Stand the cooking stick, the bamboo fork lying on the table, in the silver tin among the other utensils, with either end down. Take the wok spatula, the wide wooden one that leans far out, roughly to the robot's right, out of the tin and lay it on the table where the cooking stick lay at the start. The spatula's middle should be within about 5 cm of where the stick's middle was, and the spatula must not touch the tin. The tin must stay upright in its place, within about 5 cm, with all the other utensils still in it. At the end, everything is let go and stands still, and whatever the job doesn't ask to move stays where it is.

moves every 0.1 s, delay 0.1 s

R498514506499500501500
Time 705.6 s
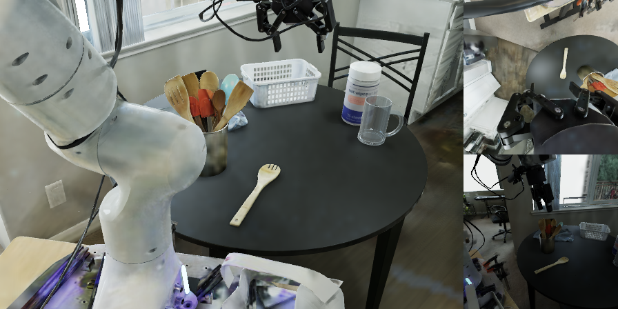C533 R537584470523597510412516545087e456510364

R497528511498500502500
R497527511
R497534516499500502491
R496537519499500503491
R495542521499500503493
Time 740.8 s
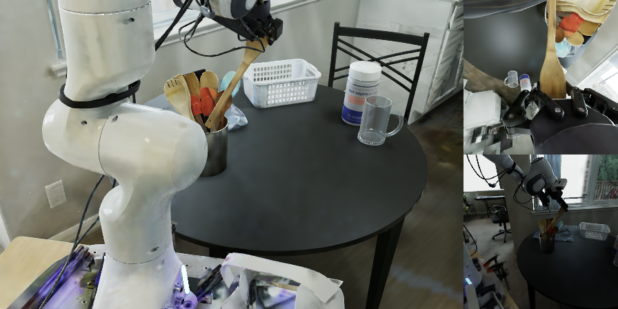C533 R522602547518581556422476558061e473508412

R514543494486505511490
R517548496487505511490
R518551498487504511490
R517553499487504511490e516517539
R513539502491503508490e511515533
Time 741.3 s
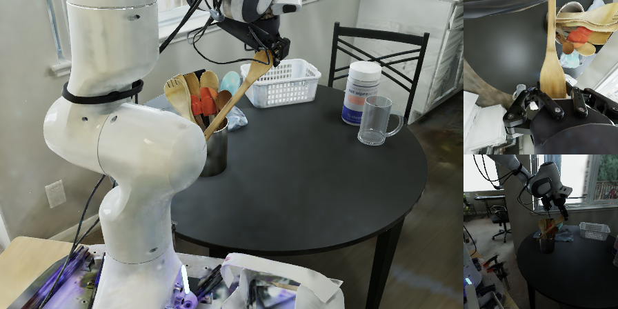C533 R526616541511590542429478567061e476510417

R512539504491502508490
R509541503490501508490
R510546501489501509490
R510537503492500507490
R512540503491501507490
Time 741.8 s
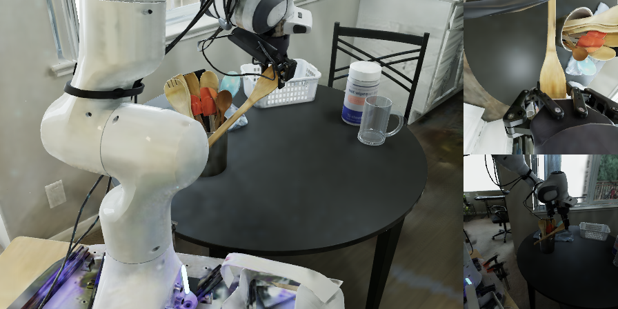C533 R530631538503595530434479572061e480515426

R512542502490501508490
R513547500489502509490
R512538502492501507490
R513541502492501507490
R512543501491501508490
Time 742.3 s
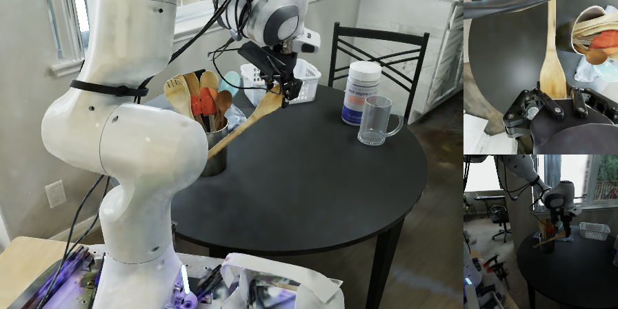C533 R533644536497598520438482577061e485521435

R512548499489502509490
R510539502491501507490
R511541502491501507490
R511544501491502508490
R512549500490503509490
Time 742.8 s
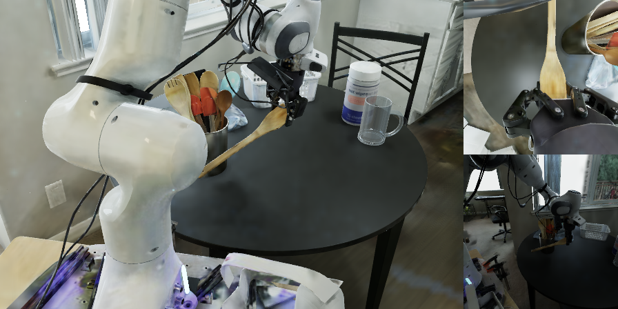C533 R536657534489599509441486580061e490529442

R511540501492503507490
R511543501491503507490
R510545501490503508490
R510549500489503509490
R510540502492503506490
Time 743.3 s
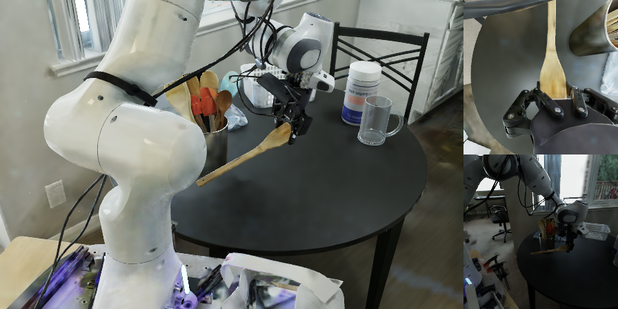C533 R539671531481598499445490583061e496539449

R511543501492503506490
R510546500491503507490
R509546500491503507490
R509546500491503506490
R509545501492502506490
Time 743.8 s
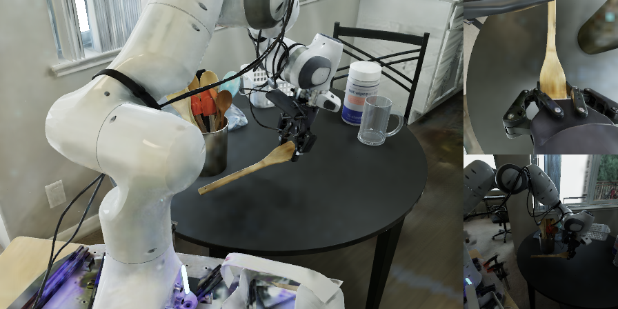C533 R542685529474596491448494585061e502552455

R507541501493502505490
R507537501494502504490
R505526502495501503490
R503523502496501503490
R502520502496501502490
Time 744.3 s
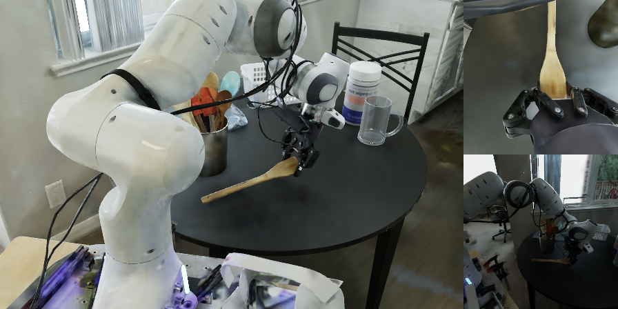C533 R545696528469594486450497586061e506565458

R501520501496501502490
R500517500496501502490
R500517500496501502490
R501516499496500502490
R501516499496500502490
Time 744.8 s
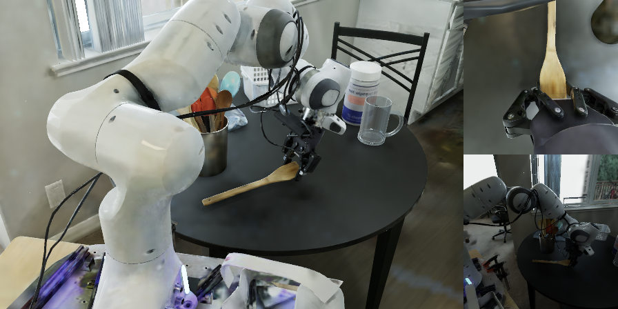C533 R546700528468593484451498587061e507571459

R501517498496500502490
R500517498496500501490
R500515498497500501490
R499512499
R498509499
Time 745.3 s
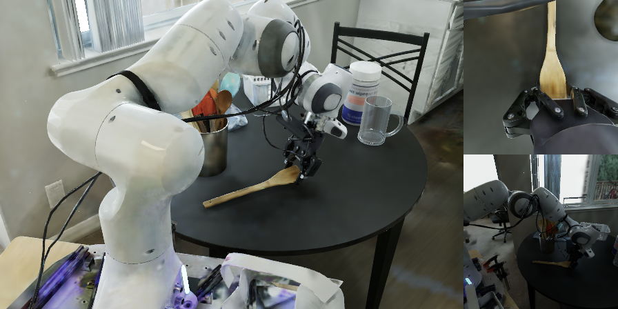C533 R547704528466593483451498587061e508575459

R498507499
R498506498
R497506498497500501490
R498506498
R500506499
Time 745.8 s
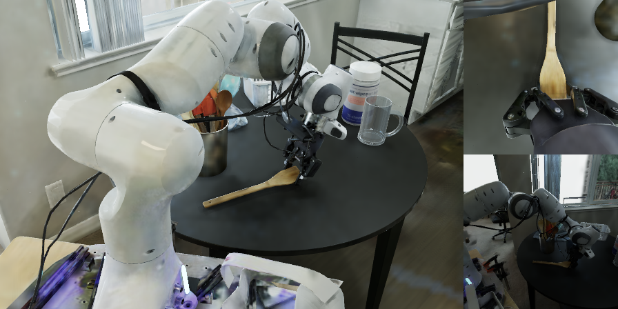C533 R546704528466592482451499587061e509577459

R500504499
hold
hold
R499498500
R499497500
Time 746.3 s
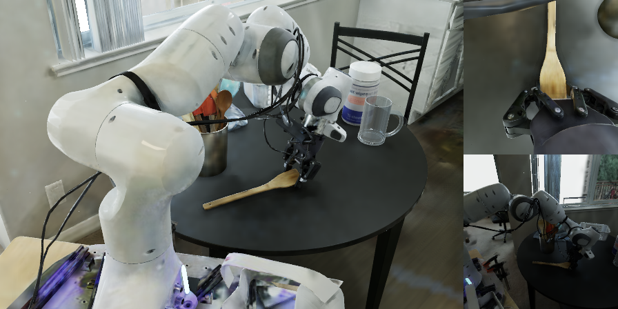C533 R546706528466592481451500587061e508579460

R500498499
R500498499
R500498499
R499498499
R499498499
R499498499
R499498500
R499498499
R499498499
R499498499
R499498499
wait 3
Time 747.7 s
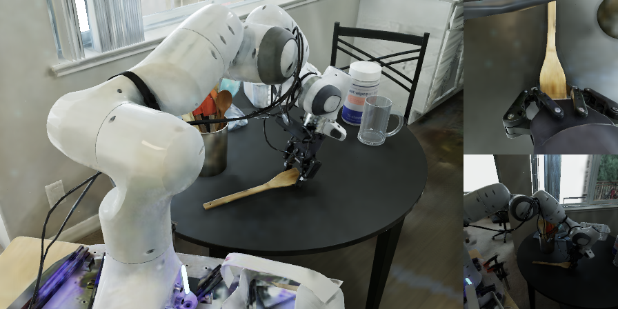C533 R546705528466592481451500587061e508579460

R499500499500500500517
R499500499500500500517
R499500500500500500517
R500500500501500500512
R500501501
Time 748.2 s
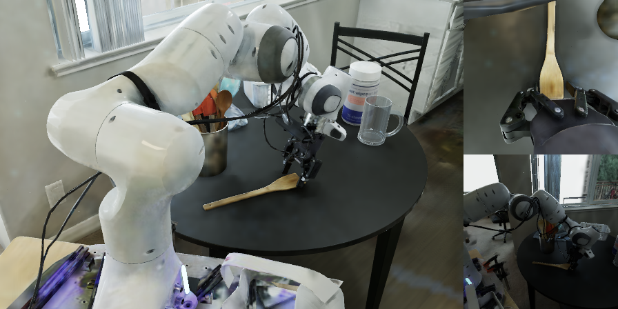C533 R546705528466592480451500587076e508578460

hold
R501502501
R501502502
R501502502
R501502502
R500501502
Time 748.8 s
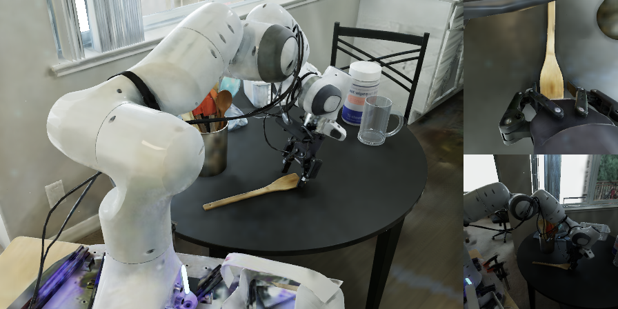C533 R546705528466592481451500587078e508578460

R500501501
R501486501
R503472502
R505453502
R505439501
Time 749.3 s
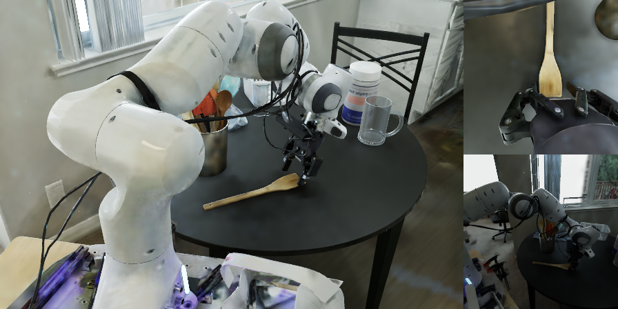C533 R547703529467593482451499587078e508576459

R503440498
R502446495
R500466492497500501500
R499484490496500500500
R499496490496500500500
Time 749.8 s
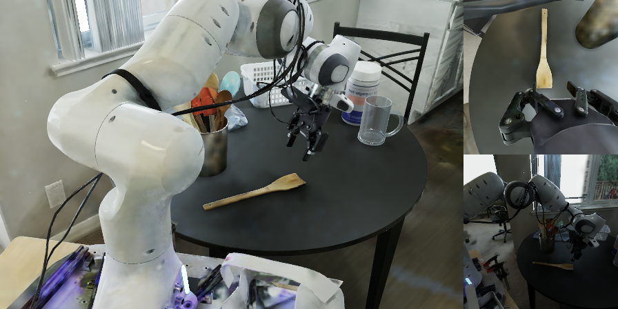C533 R548684532466593484451497587078e507565457

R499502491496499500500
R500502492496499500500
R501500494496499499500
R502500495497499499500
R503500497
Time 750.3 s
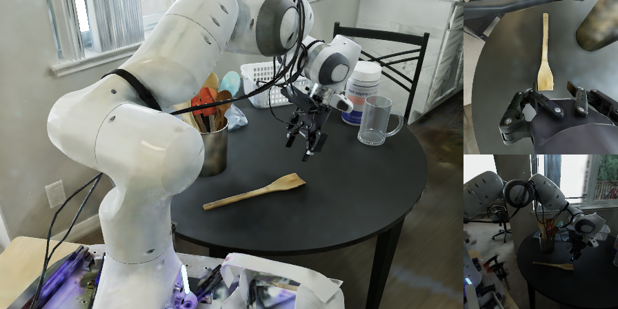C533 R548683530465592483451498587078e507564457

R502500499
hold
R501500502
R501500503
R502500502
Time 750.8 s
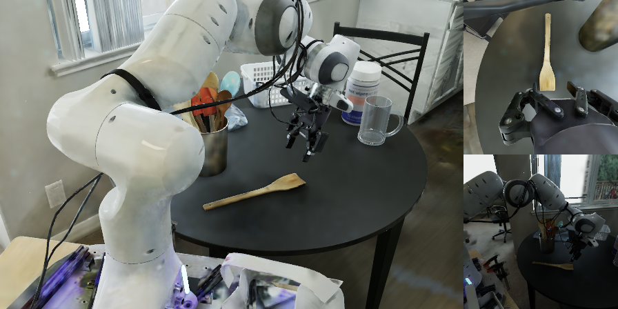C533 R548683529466592481450500587078e507564457

R502500502
R502501501
R501502501
R500503501
R500503501
R500502501
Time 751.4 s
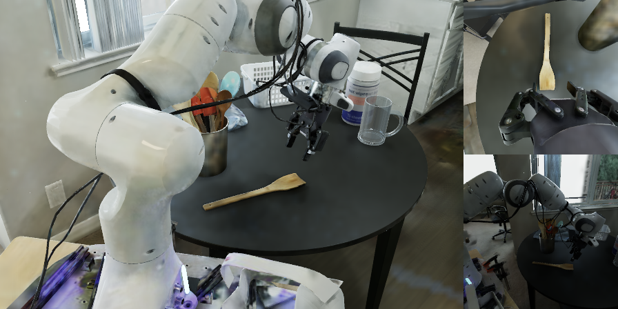C533 R548683529466592481451500587078e507564457

hold
hold
hold
hold
hold
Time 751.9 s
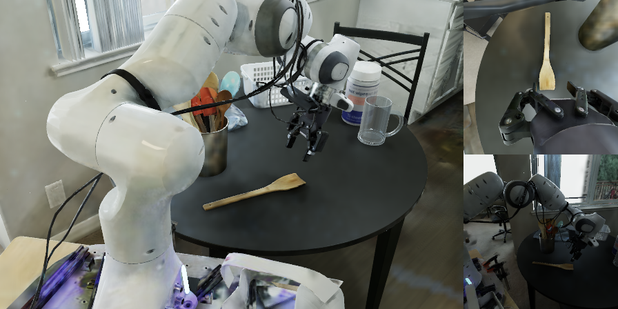C533 R548683529466592481451500587078e507565457

hold
hold
hold
hold
hold
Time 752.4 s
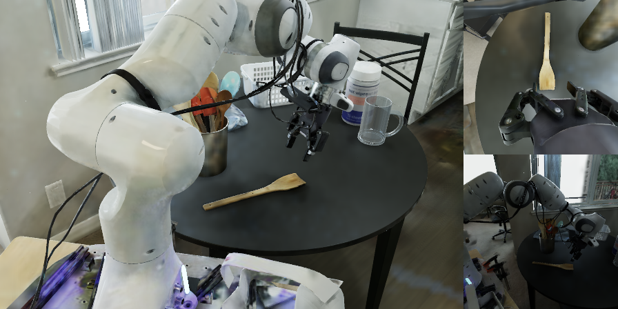C533 R548683529466592481451500587078e507565457

hold
hold
hold
hold
hold
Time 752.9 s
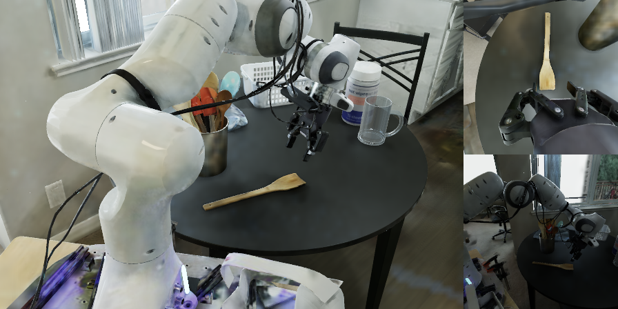C533 R548683529466592481451500587078e507565457

done
